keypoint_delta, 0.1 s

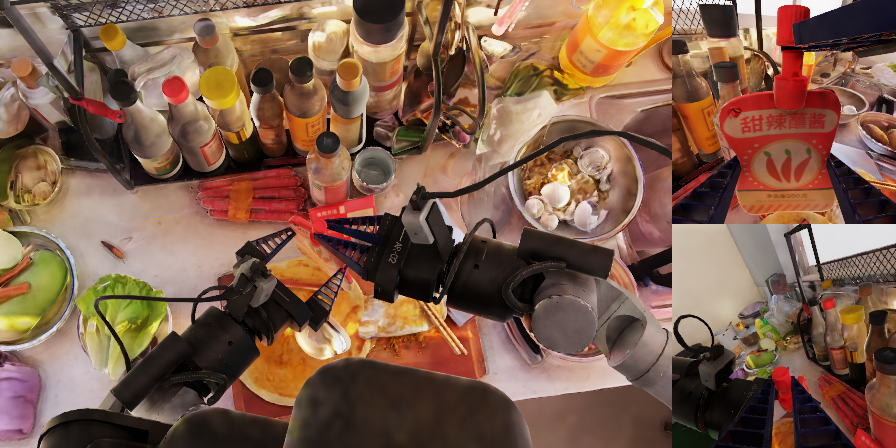R -14 800 171, -94 12 33, 35 36 86, 18. L -20 902 169, 67 18 72, 74 -9 -66, 80. Camera 1096, 0 98 22, 100 0 0

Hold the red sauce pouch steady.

R499505499506507514493494484 L500500500471504526529496474
